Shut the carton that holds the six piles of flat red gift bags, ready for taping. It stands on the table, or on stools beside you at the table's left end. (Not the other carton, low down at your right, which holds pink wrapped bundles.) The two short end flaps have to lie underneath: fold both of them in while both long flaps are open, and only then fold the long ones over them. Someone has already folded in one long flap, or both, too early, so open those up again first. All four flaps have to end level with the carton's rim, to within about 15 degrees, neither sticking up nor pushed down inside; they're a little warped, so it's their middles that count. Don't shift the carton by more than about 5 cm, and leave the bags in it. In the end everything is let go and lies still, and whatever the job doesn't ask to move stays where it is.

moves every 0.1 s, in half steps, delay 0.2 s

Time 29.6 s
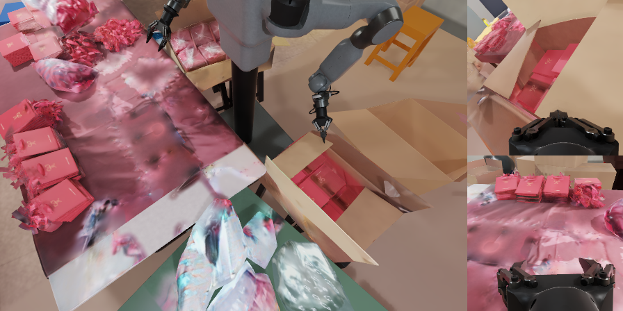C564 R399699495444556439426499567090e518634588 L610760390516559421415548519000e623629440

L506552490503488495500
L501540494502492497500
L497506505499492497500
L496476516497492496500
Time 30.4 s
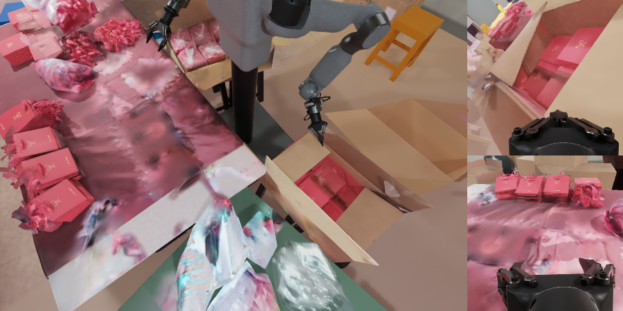C564 R399699495444556439426499567090e518634588 L610764394531559426417554508000e620636447

L487498568507490499500
L495510566508492498500
L496522569511492497500
L496526564510492499500e492518507
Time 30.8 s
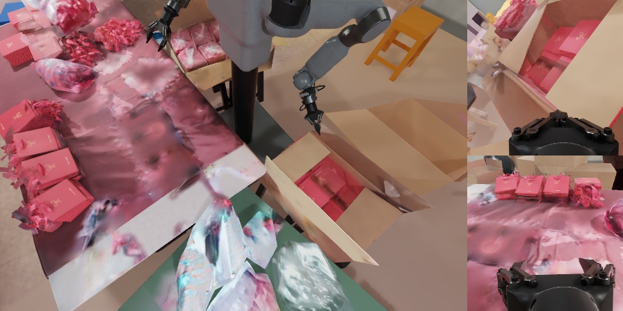C564 R399699495444556439426499567090e518634588 L608762406536561430417555505000e620634450

L498528565510492499500e492522502
L501532564511494497500
L503532565512492495500
L505538560511492492500
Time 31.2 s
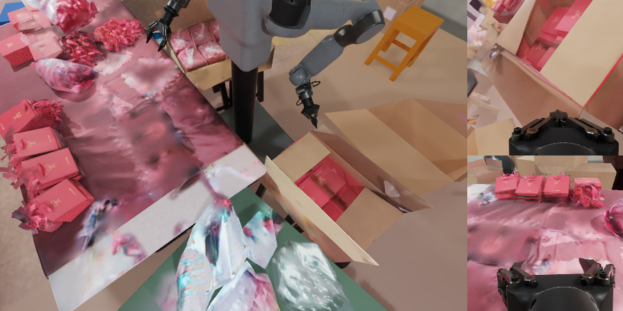C564 R399699495444556439426499567090e518634588 L608768419541566437417556505000e617638453

L505544553508492493500e479544504
L504544546508494493500e481546497
L502528526505498496500
L507526513503496495500
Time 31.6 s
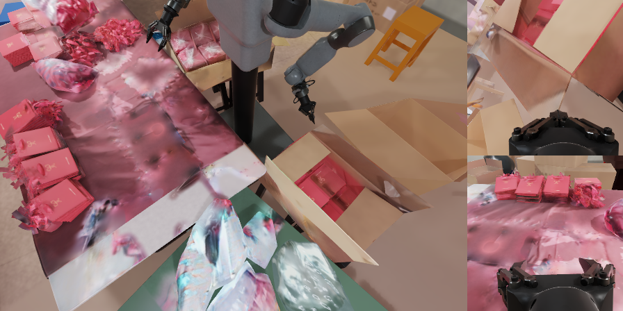C564 R399699495444556439426499567090e518634588 L609777432548568445420560505000e613645456

L509530512503496495500
L507530504501498494500e487534486
L509524505503498495500e492530482
L503520502502498497500
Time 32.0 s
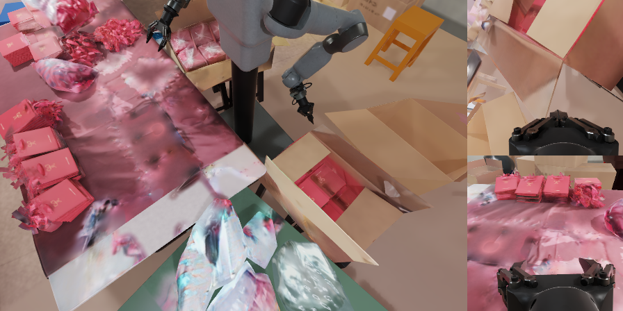C564 R399699495444556439426499567090e518634588 L610781434551568447422562504000e611650456

L503512502
L503510502
L505508498
L505510498501498498500e498514483
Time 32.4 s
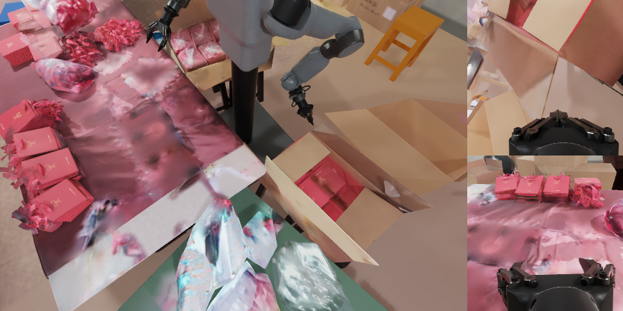C564 R399699495444556439426499567090e518634588 L611785434553567448423564504000e609654454

L505510496e497516480
L502510492499502497500
L505506498
hold
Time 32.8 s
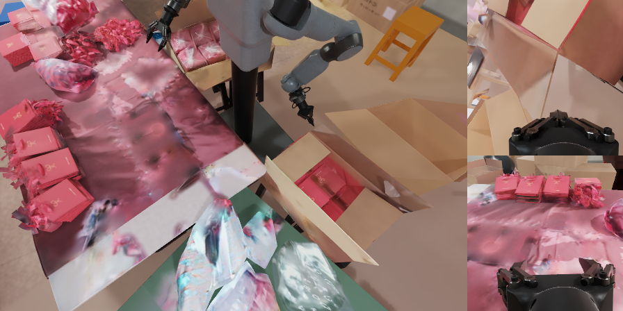C564 R399699495444556439426499567090e518634588 L612787434554566449424565504000e609656451

hold
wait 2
L509514491499498497500
L521528479
L531540465498498495500
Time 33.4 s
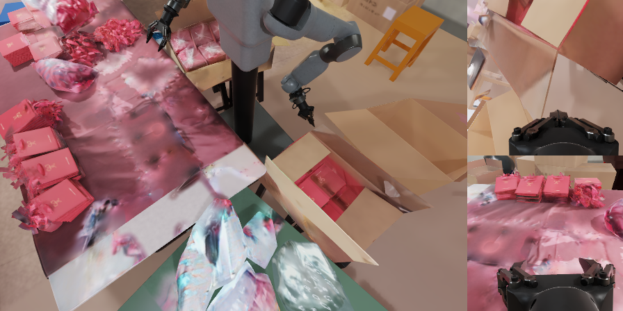C564 R399699495444556439426499567090e518634588 L613788433555566449425566504000e608658451

L540544461498498492500
L545506477495500493500
L550466500494502494500
L552434522494504499500e538448498
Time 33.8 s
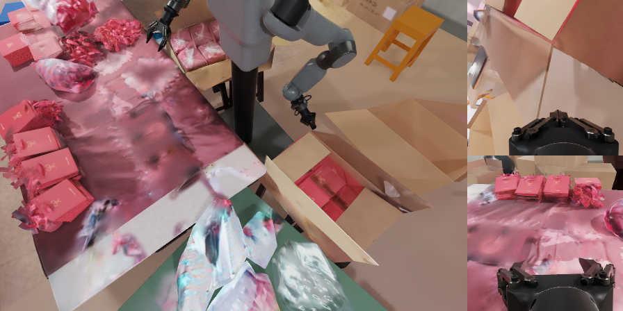C564 R399699495444556439426499567090e518634588 L618795428558563449427569502000e606662449

L542420523493506501500e542436498
L537408520495506502500
L524406514495506504500
L511404501498506508500
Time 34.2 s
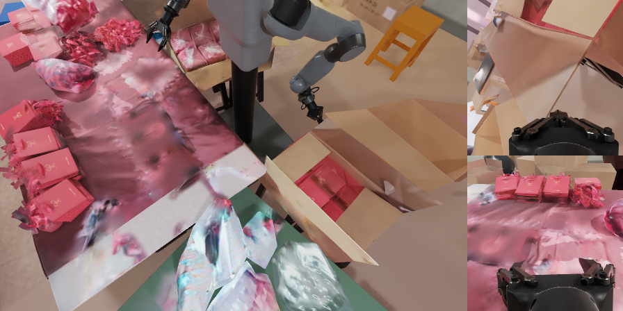C564 R399699495444556439426499567090e518634588 L626783431555561443427568501000e612653449

L501406494501506510500e537394503
L485410478503504511500e530394503
L477412471501502510500
L458420456503504511500
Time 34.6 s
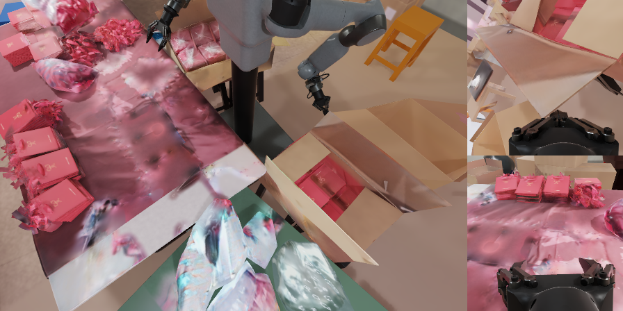C564 R399699495444556439426499567090e518634588 L626764432548565441422563505000e620634448

L452428455508506511500
L442438445507504513500e511424476
L438448443508504511500e506432485
L440462444506502510500
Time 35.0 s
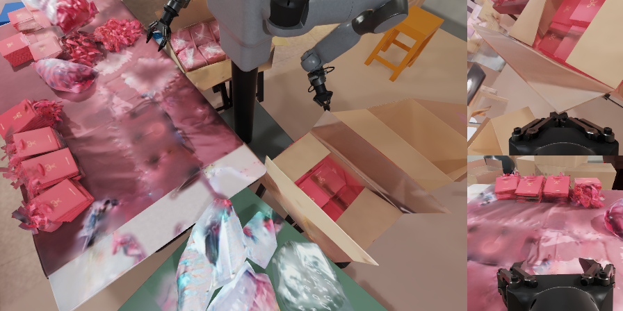C564 R399699495444556439426499567090e518634588 L617748423540572444418556512000e625617441

L440476444506502510500
L449484451505502507500
L447494452505504507500e502496485
L443502450505504507500e502504488
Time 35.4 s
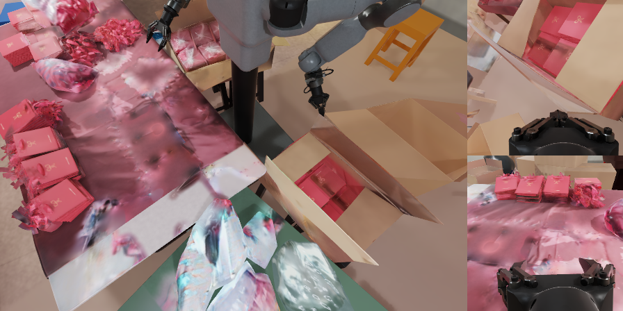C564 R399699495444556439426499567090e518634588 L607743415537577447415551515000e626610436

L448502453502502508500
L447512452504502509500
L445520451510504508500
L447518452507504508500
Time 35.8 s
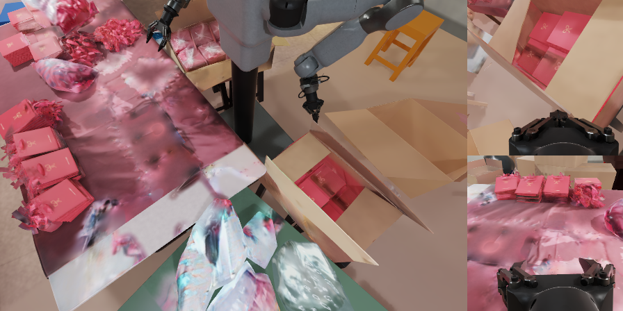C564 R399699495444556439426499567090e518634588 L598744407533581451414546519000e626611432

L450526454505504507500e500536484
L449540456510504506500e498548483
L456536460509502505500
L463540463509502505500
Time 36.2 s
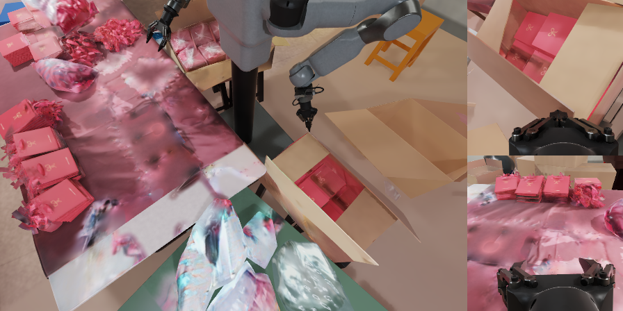C564 R399699495444556439426499567090e518634588 L588750400529586458412541525000e626618427

L465552464513504505500
L472544468511504504500
L480540475508502502500
L484546480511502501500
